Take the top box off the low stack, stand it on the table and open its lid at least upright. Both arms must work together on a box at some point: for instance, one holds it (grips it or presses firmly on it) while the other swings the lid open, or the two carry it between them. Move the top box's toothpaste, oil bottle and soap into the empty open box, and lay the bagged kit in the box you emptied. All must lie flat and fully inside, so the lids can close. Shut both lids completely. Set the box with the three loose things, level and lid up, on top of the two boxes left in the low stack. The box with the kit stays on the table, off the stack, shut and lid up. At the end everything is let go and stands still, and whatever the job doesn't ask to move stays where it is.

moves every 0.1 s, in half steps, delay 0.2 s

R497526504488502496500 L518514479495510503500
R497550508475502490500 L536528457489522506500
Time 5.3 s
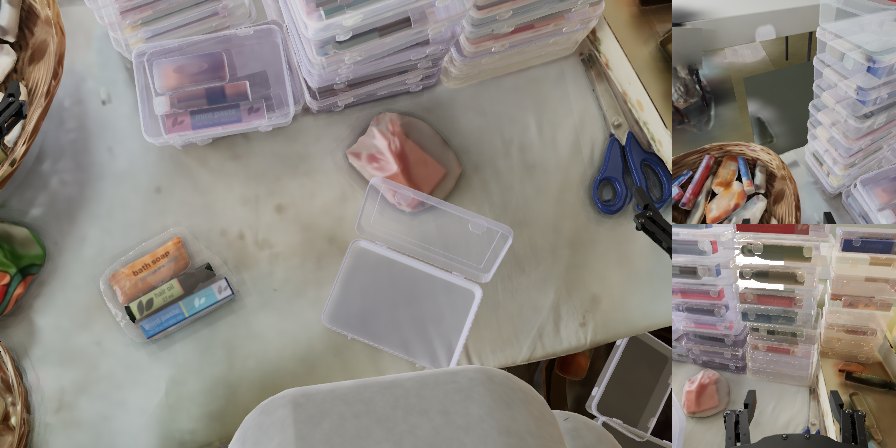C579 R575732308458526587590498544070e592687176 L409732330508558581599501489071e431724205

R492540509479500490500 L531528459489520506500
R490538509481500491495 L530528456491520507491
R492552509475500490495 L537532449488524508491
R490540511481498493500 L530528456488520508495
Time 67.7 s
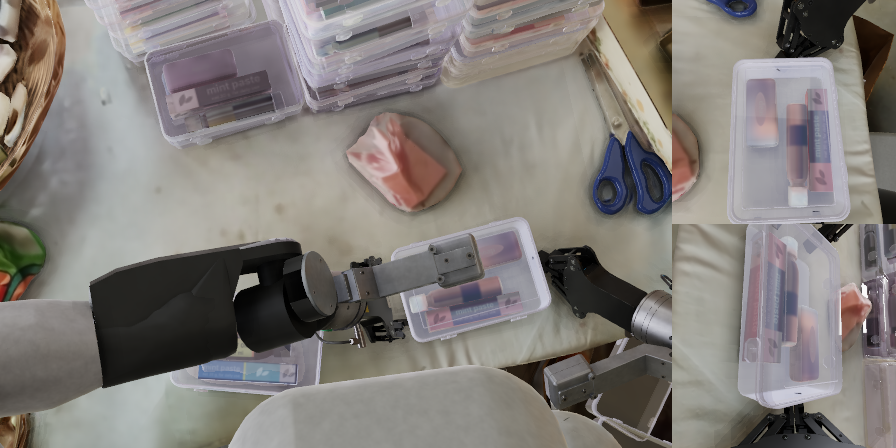C579 R552783296438560551482426564000e629671261 L512783283539591511526500403049e412698257

R473470489499498506500 L515468505
R473458493499496506500 L515454507e496482513
R470444495499496506500 L511440508505500495500e491476515
R468434497501496508500 L508432512505502495500
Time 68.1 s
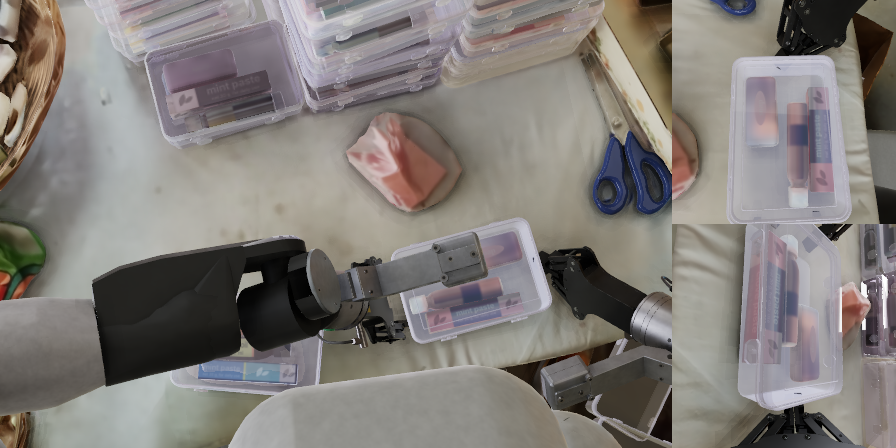C579 R552781296439561551481426565000e630670259 L512781283538592509526499404050e412698258

R460426497501498508500 L502426514503504494500
R453422500499502506500 L495422517505504495500
R435434503501502506500 L476434522505506495500
R420450503501502508500 L460450524503506494500e456432497
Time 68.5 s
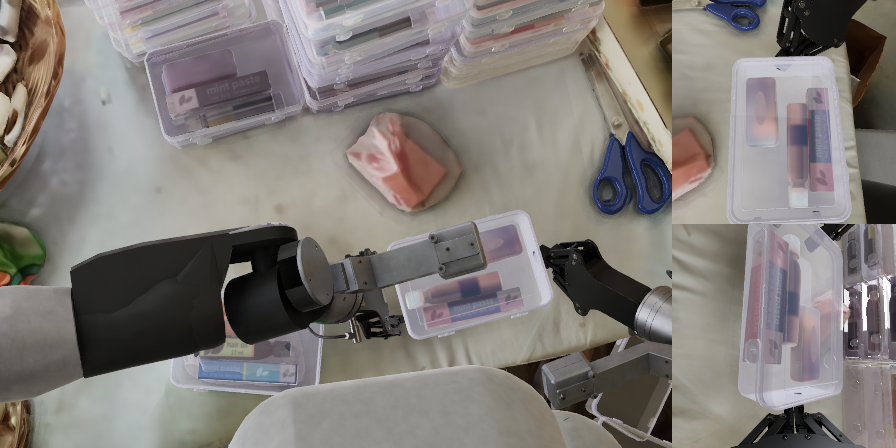C579 R550771296440561551481427565000e633664254 L510770284538592509525499403050e408692259

R408464505501500508500 L449466524505506495500
R404472502499500508500 L445474523505506495500
R400474502499500508500 L444478521503506496500
R400474502501500508500e477554539 L444480521503506496500
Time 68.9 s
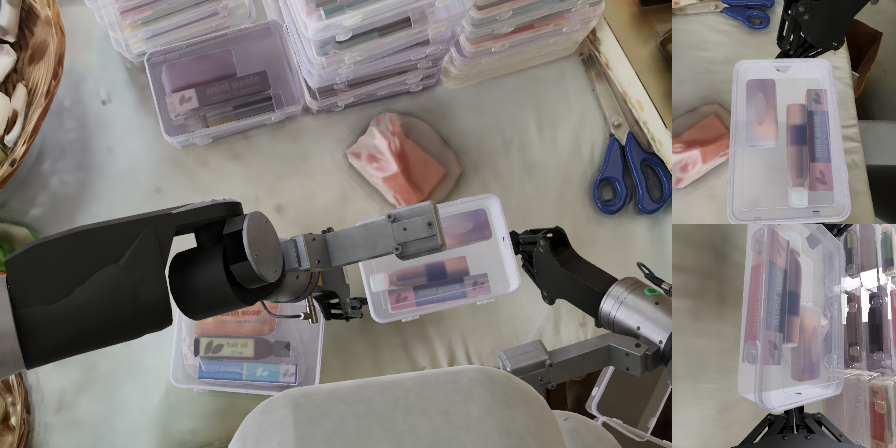C579 R541765298442561555484426566000e632664255 L501764287539592509522500403050e401682258

R402472502501498508500e474558534 L444480521503508496500
R403476496498500510500 L446480517501508496500
R403474498499500508500 L446480517501506494500
R403472498499500508500 L446482519501506494500
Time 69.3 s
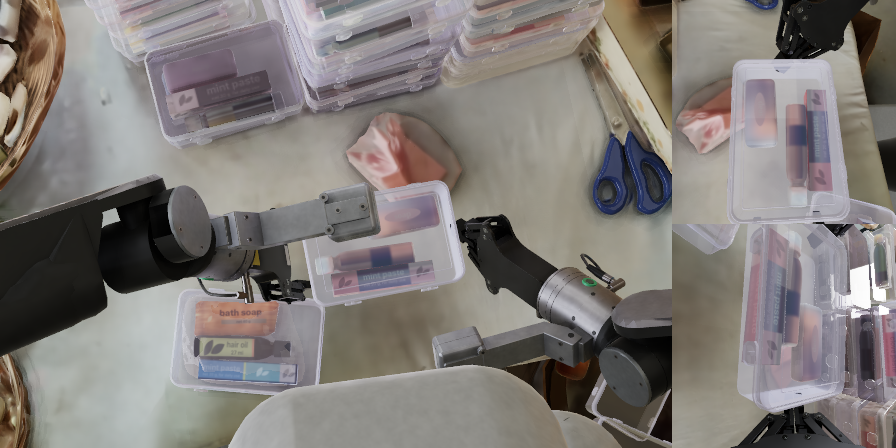C579 R525763302445561557487426566000e627675264 L485761292539592508518500402050e393671251

R401472500500500510500 L444482519501508496500
R401472500500500510500 L444482519503508496500
R403474500501500508500 L448480520503508496500e486490463
R405474500501500508500 L448480518501508496500e487496465
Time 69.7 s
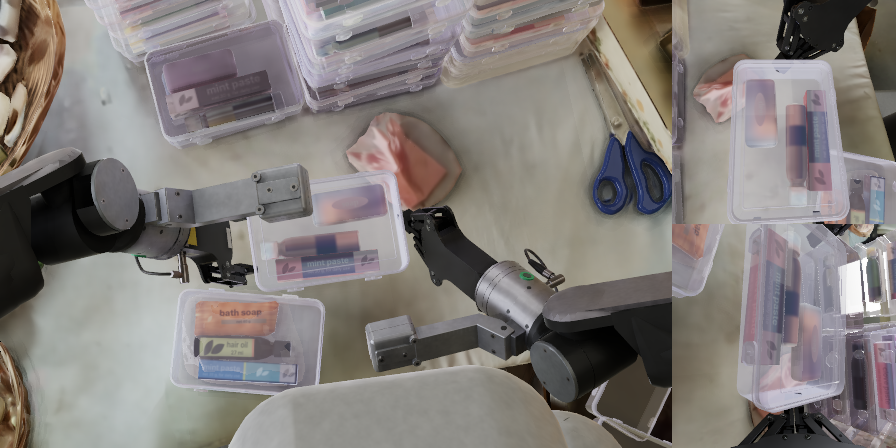C579 R511761304447561559490426567000e618686272 L470759296539592506515500401050e388665243

R407474501499500508500e438558518 L450482518501508494500
R407474501499500508500e435556515 L450482518503508494500
R409476509501500508500 L453482527503508494500
R412478516501500508500 L458484534501508494500
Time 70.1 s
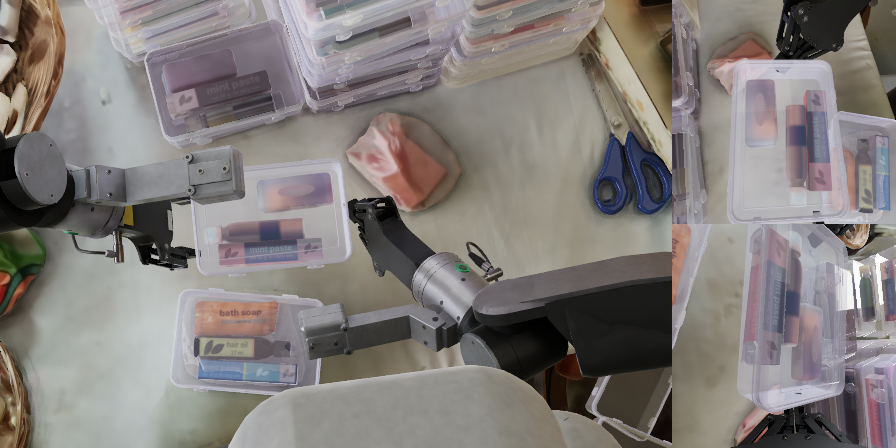C579 R497759306449561561492426567000e607697278 L456757300539592504511500401050e386663237

R426480532499500508500 L469488550501508496500
R436482544499500508500 L480490561503510496500
R455482527503500507500 L501490543503508496500
R459484528501500506500 L503492541501506496500
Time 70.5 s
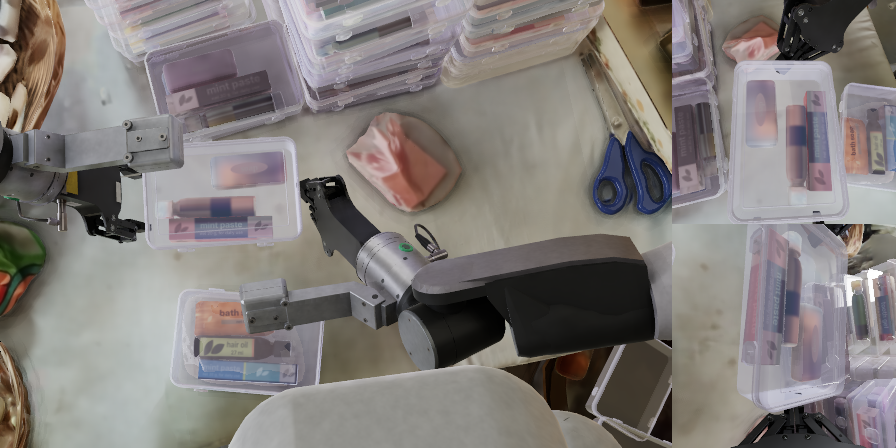C579 R485758313451561562494427568000e596703282 L444756308540592503508500400050e386662238

R455488539499500506500 L499492555501508496500
R461482530501498506500 L505490543503508494500
R461482530501498506500 L505492541503508494500
R456486535501498506500 L502494547501508496500
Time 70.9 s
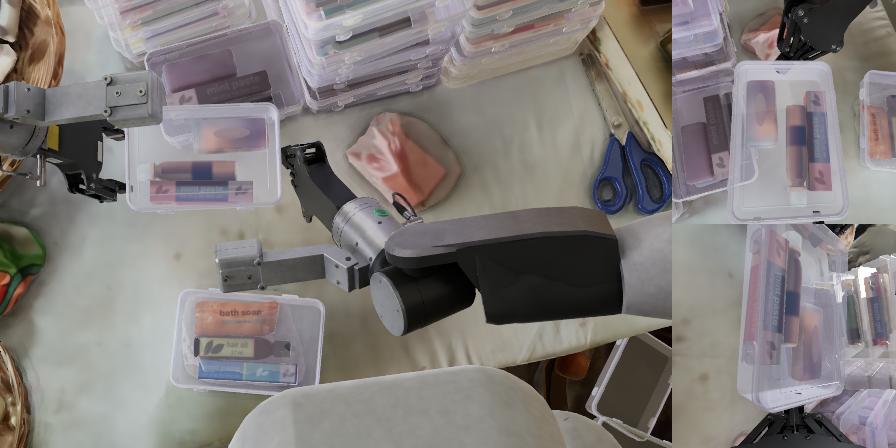C579 R481758321453561564496426567000e590703285 L440756317539592502505500400050e389663245

R462484532501500506500 L507494542501506496500
R465488525501498506500 L511498532501504496500
R464492520501496506500 L510500528501504494500
R466490519501496506500 L512500526501504494500
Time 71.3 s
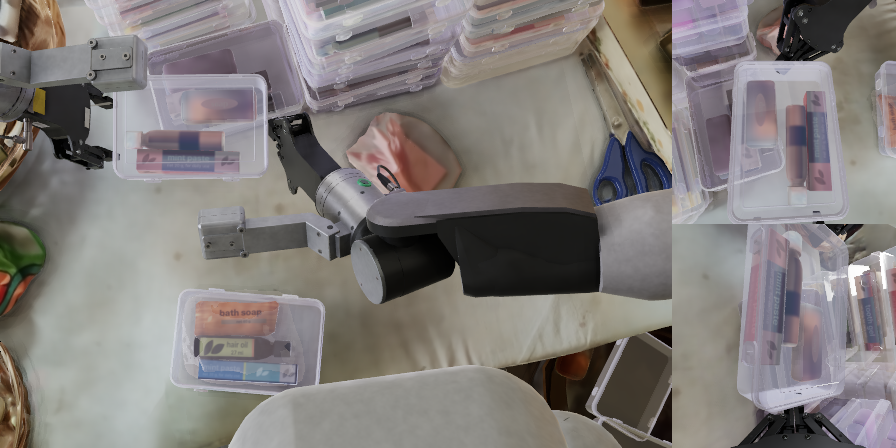C579 R478758328454561565498426567000e587703287 L436756325539592502503500400050e391663251

R469488513501496506500 L515498521
R473494504501496504500 L518504511
R476498496499496504500 L520508503
R477500492499494506500 L522510502501504496500
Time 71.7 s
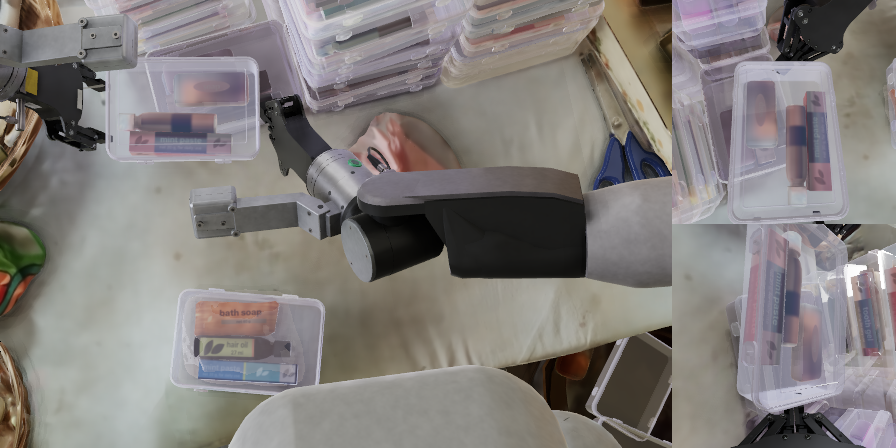C579 R475760333454560565498426567000e584703288 L434757330540592502503501400050e394665255

R479500492501496506500 L524510502501504496500
R479500492501496504500 L524508500501504496500
R478500488499494504500 L523506498499504496500
R478500488499494506500 L523506498499506496500
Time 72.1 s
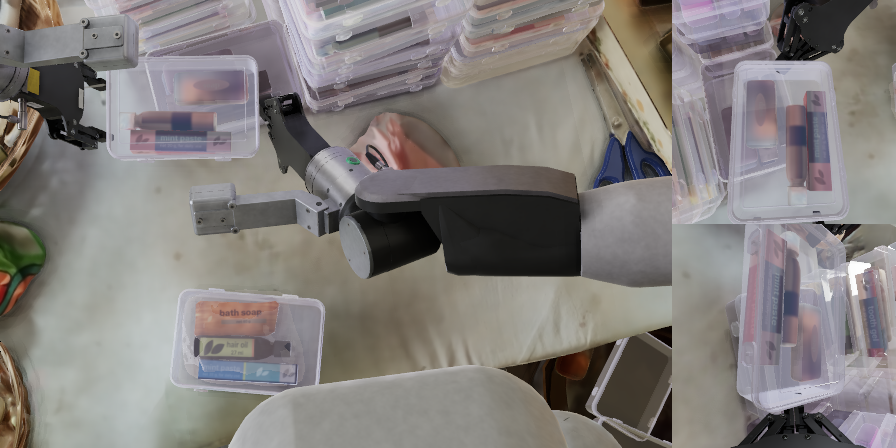C579 R475762334454560565499426567000e584703288 L434760331539592502504501400050e395666256

R480498487499496504500 L525504498501506494500
R480496487 L527500496501506494500
R480496487497496504500 L527498496501504496500e505494507
R480496487497496504500 L525496496499504496500e505492507
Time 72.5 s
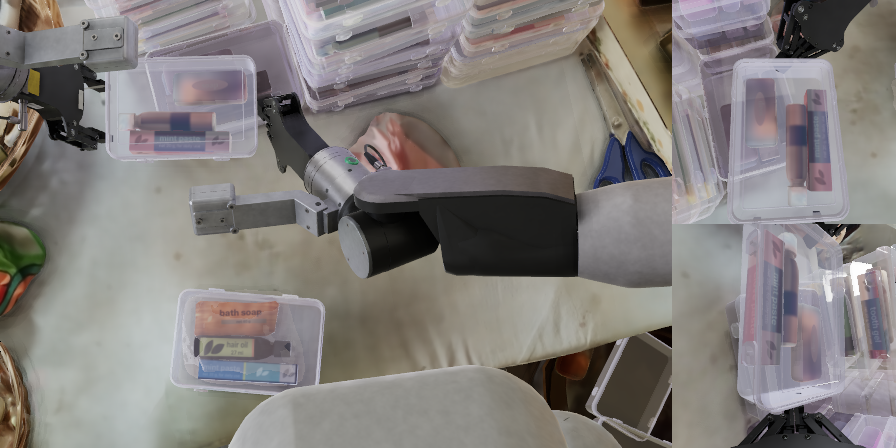C579 R475763335453559566499425566000e583703288 L433761331539592502504501400050e395667257

R480494485497494504500 L525496496499506496500
R480494485499494504500 L527496496501506494500
R482494485499496504500 L527494496501506494500
R482494485497496506500 L527496496501506496500
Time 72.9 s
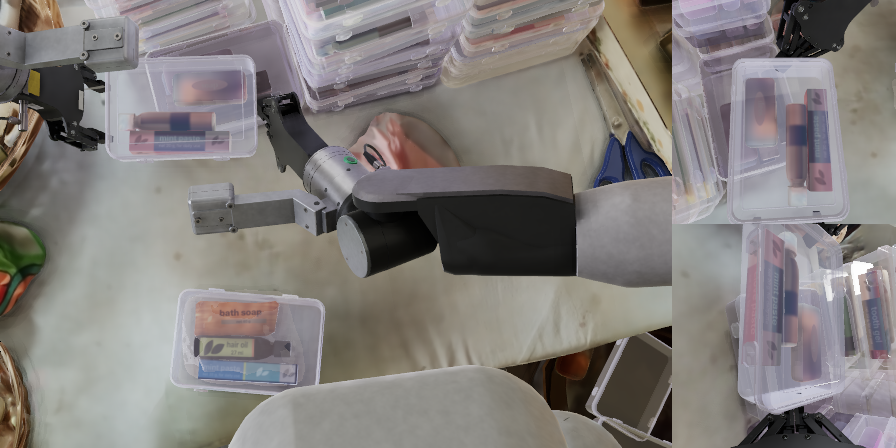C579 R475763335454560566498425567000e583703288 L433762331539592502504500400050e396666257

R482494485497496506500 L527496496499506496500
R482494485497496504500 L527496496499504494500
R482494485497496504500 L527496496499504494500
R480494485499494504500 L527496496501504494500
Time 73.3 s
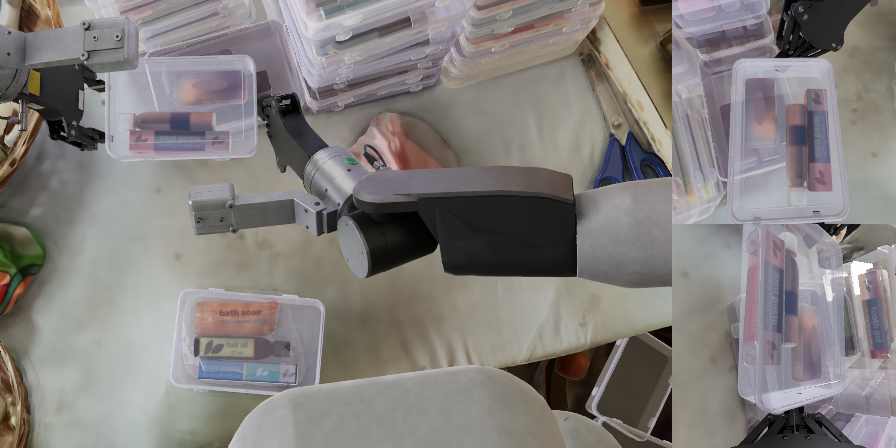C579 R475763335454559566499425567000e583704288 L433762331539592502504501400050e396666257

R480494485499494504500 L525494496501506496500
R490494486497496504500 L519496497501504496500
R498496486497496504500 L512498498
R506496487497496504500 L506500501499502496500
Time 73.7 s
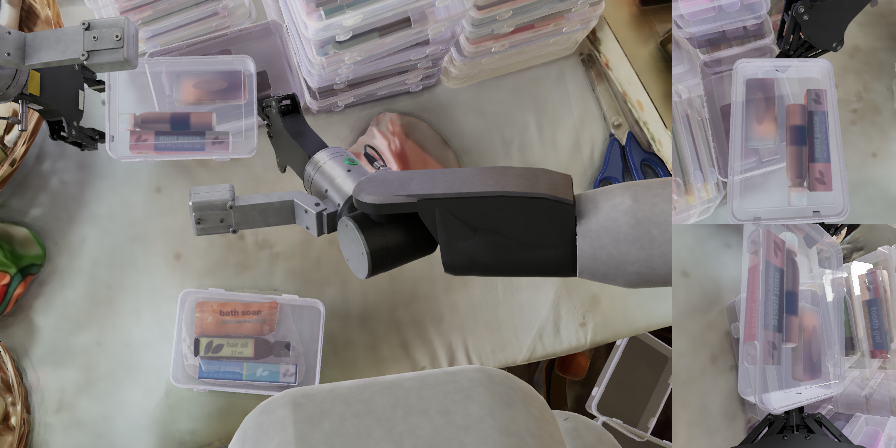C579 R475763335453559566498425566000e583703288 L433762331539592502504501400050e396666257

R512496490 L496502501499498496500
R510498465 L496502501
R508498440
R501500421
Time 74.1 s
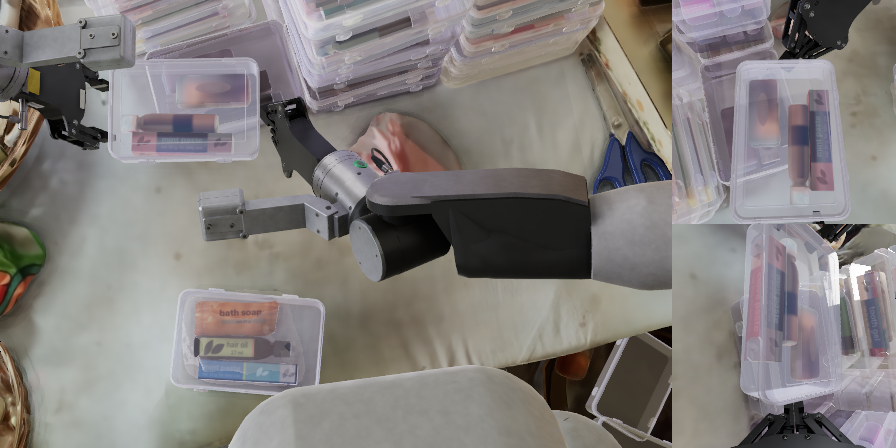C579 R476762332451559565499426567000e586703287 L434762331542591502504500400050e396666258

R503500423
R495502442 L514500502
R490504464 L527500507e508492513
R476502486 L539500509e512492516
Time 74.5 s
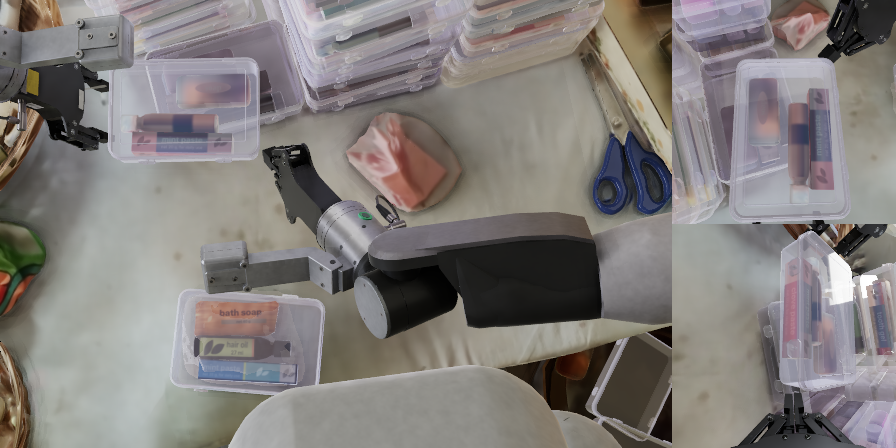C579 R477761319451559564499426567000e587707283 L434762331542591502504500400050e396666258

R464504496 L537498508
R459506505 L537498508
R458506509 L539498509
R474502508 L513492504
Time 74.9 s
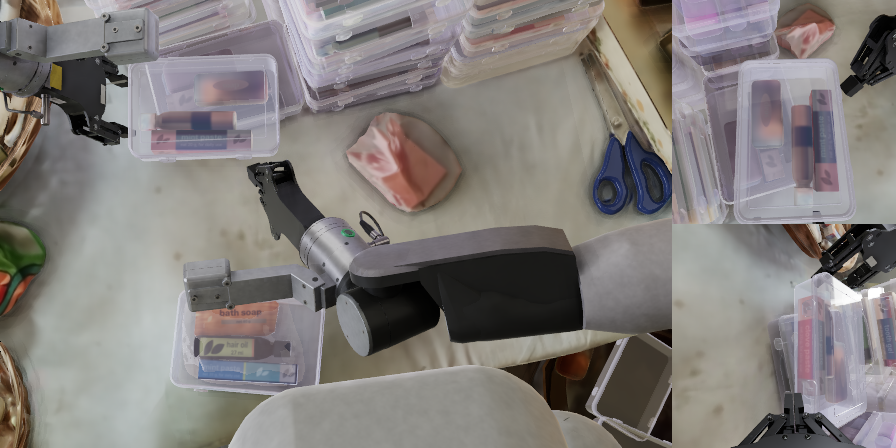C579 R472762316451559564498426567000e583709283 L440762333542591502504500400050e397666260

R491498505 L486486500
R500500512 L465466488
R499500520 L459450477
R500500526 L460442473
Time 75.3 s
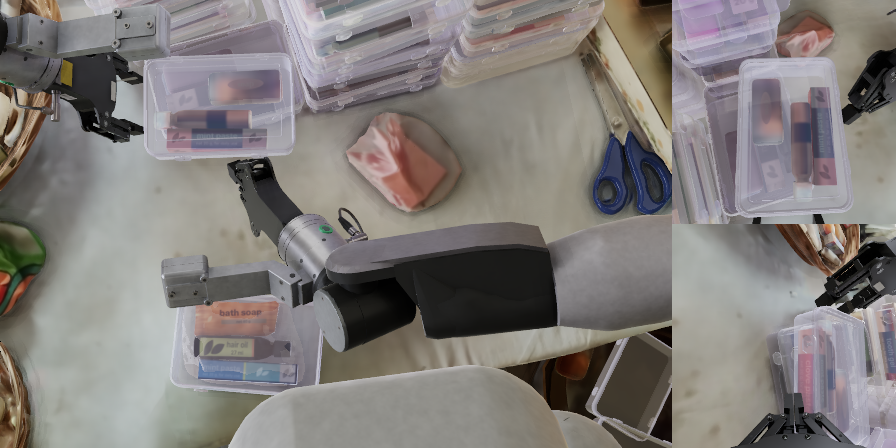C579 R467763317451559564498426567000e578710283 L441760333542591501504500400050e397665260

R501498520 L473460481
R501498518 L473460481
R499500520 L468450472
R498500522 L460442473
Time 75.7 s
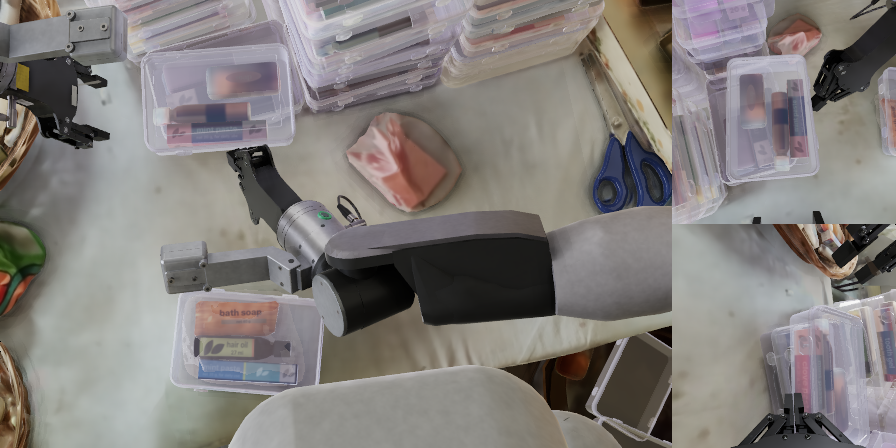C579 R467763321451559564498426567000e578709285 L434751328542591502504500400050e392660253

R499498516 L471458481
R497496520 L487482494
R496498526 L498496498
R500492502 Le501482504
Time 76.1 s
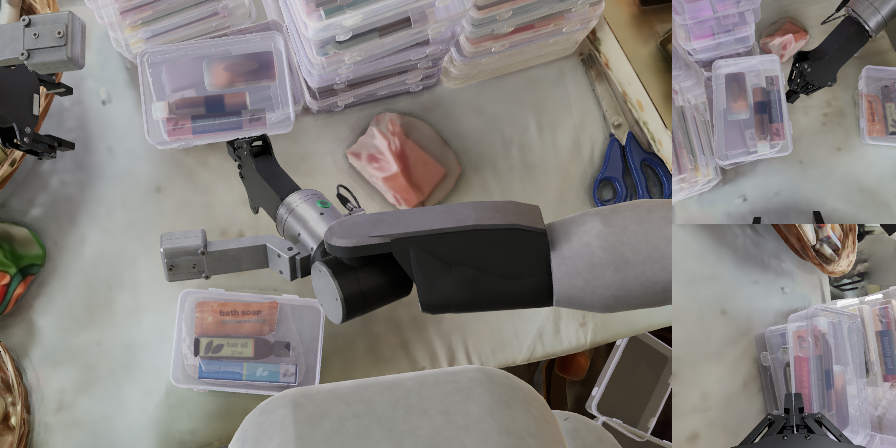C579 R467763324451560564498426568000e578708286 L428742324542591502504500400050e389656246

R503488470 Le503480505
R518474454
R536462457
R543456463
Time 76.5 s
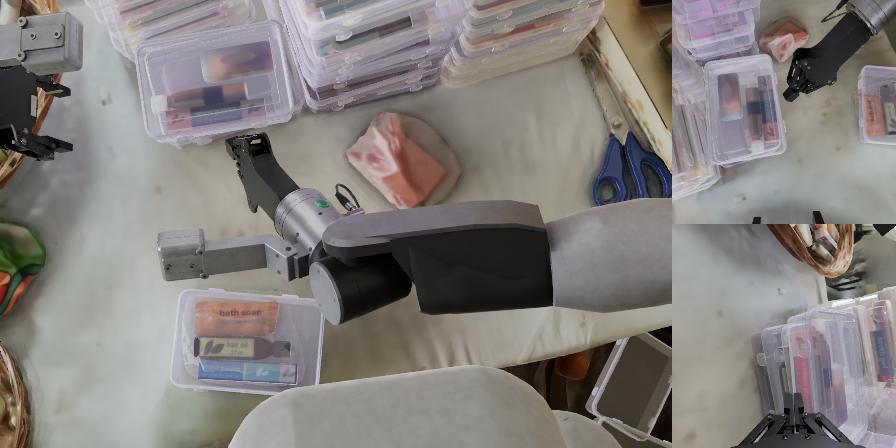C579 R467761322451559564499426567000e578708286 L428742324542591502504500400050e389654246

R526472476
R524476480
R528474480 Le503484507
R526474480 Le503482507
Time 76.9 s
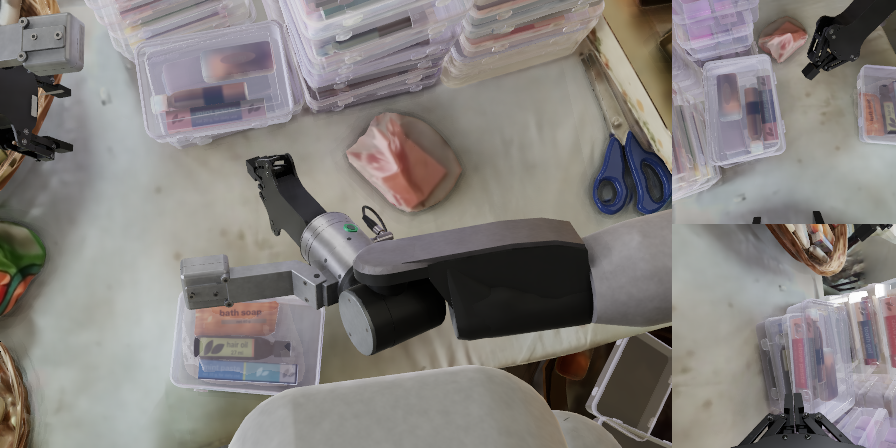C579 R474754316451559564498426567000e585707284 L428742323542591502504500400050e389654247

R516486488
R512488490
R514486488
R514486488
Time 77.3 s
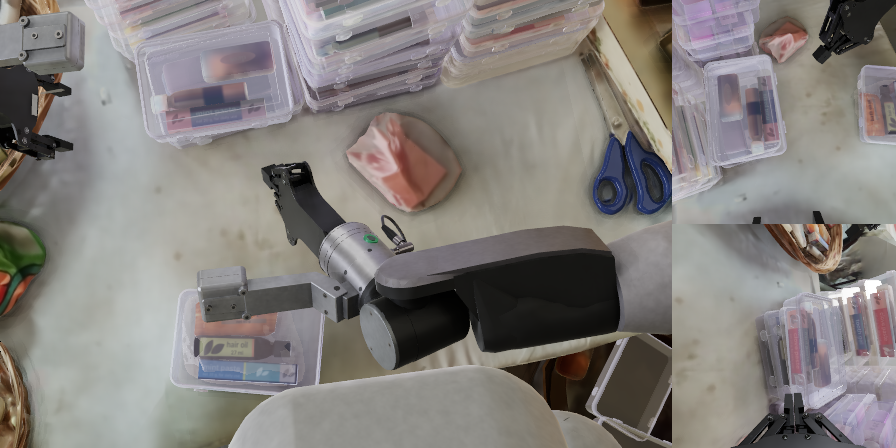C579 R478749313451559564498426567000e589705284 L428742324542591502504500400050e389652247

R512490492
R509492493
R509490495 Le505484507
R509488495 Le505482507
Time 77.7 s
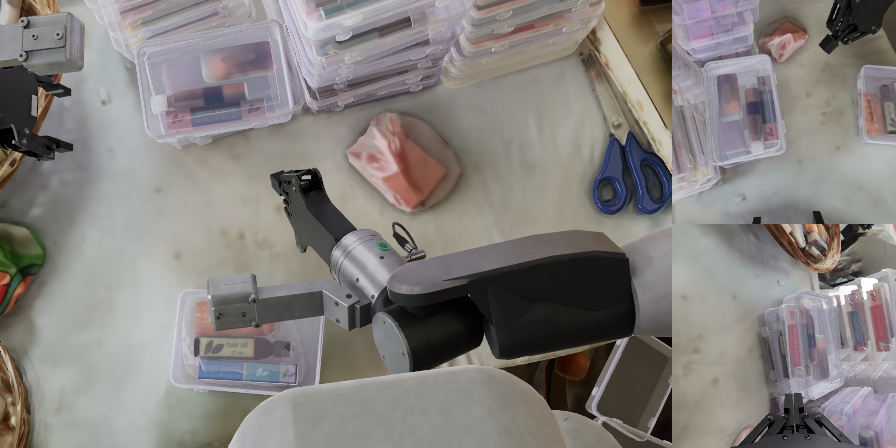C579 R480747310451559564499426568000e591704284 L428742323542591502504500400050e390652247

R509488495
R506488499
R502494500
hold
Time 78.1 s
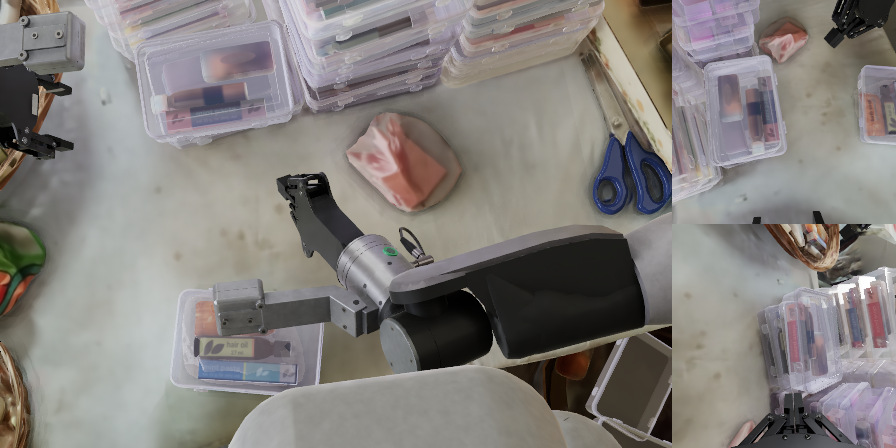C579 R482746309451559564499426568000e591700288 L428742324542591502504500400050e390650248

hold
hold
hold
hold
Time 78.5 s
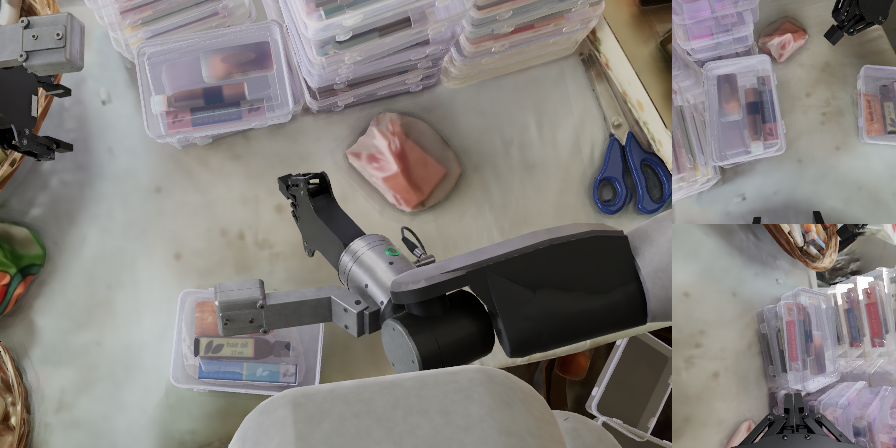C579 R482745309451559564499426567000e591699288 L428742323542591502504500400050e390650248

hold
R500500500500500500540
R500500500500500500540
R500500500500500500540
R500500500500500500521
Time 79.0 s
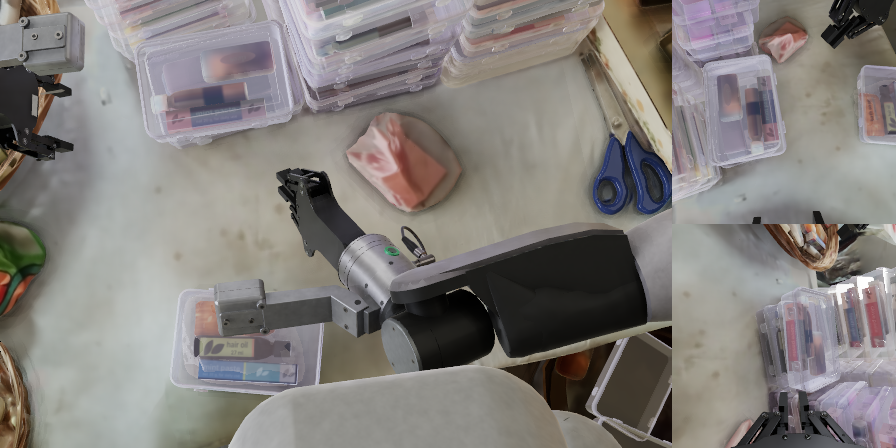C579 R482745309451559564498426567019e591699289 L428742323542591502504500400050e390650248

R500500500500500500509
hold
hold
hold
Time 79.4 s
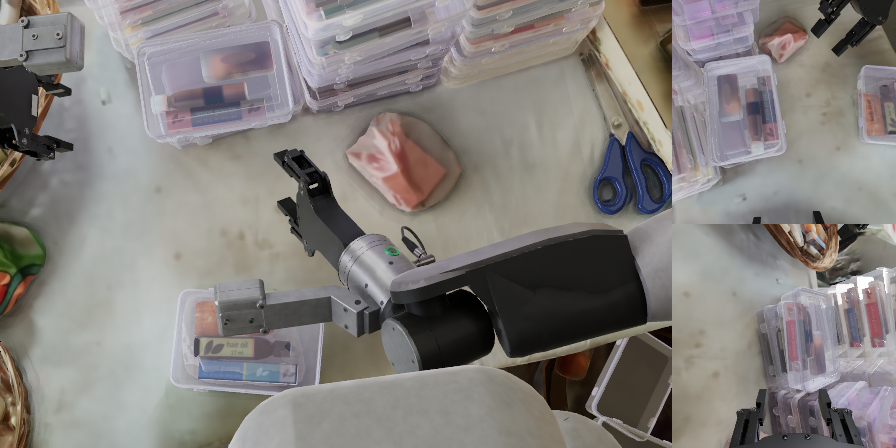C579 R482745309451559564498426567050e591699289 L428742323542591502504500400050e390650248

hold
hold
hold
hold
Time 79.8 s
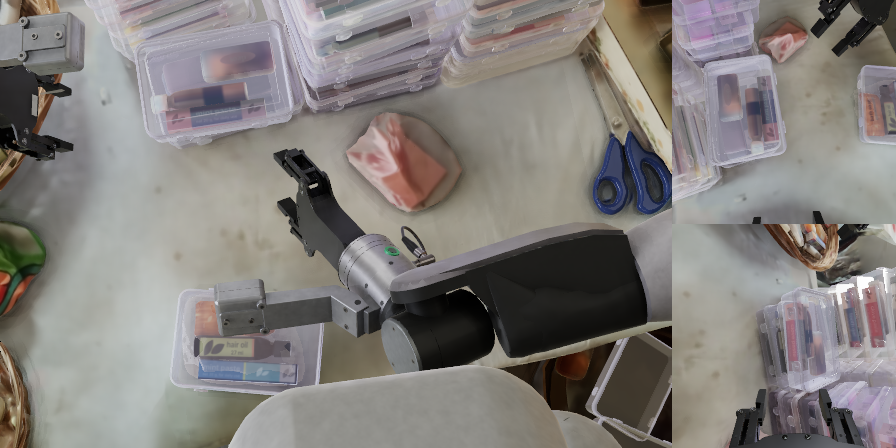C579 R482745309451559564498426567050e591699289 L428742324542591502504500400050e390650248

hold
hold
hold
hold
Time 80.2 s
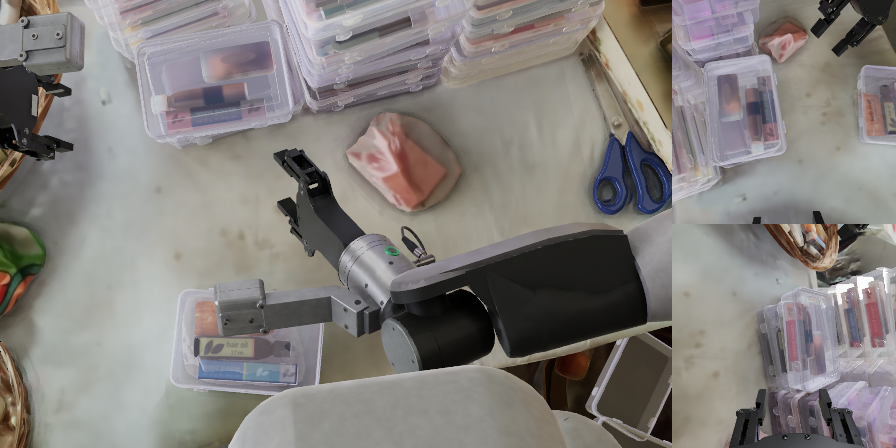C579 R482745309451559564498426567050e591699289 L428742324542591502504500400050e390650248

hold
hold
hold
hold
